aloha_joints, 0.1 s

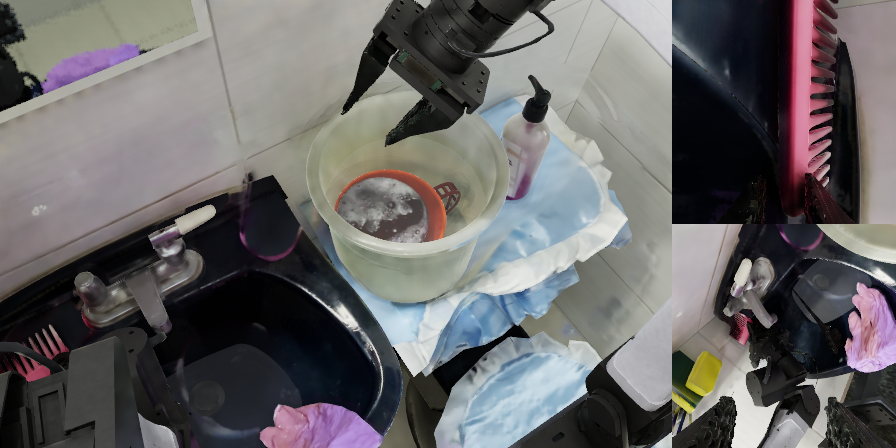R joints 3 94 103 -85 -32 61, 316 -118 388, 18 54 -82, -76 -45 -47, 46. L joints -11 115 23 60 -35 -101, 375 250 112, 79 42 -45, 46 9 89, 21. Camera 26 97 825, 42 -26 -87, -52 -85 0
[-0.199, 2.013, 0.404, 1.046, -0.615, -1.769, 0.23, 0.053, 1.632, 1.799, -1.487, -0.562, 1.065, 0.49]

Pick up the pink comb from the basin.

[-0.209, 2.022, 0.396, 1.055, -0.638, -1.769, 0.21, 0.053, 1.632, 1.799, -1.487, -0.562, 1.065, 0.48]
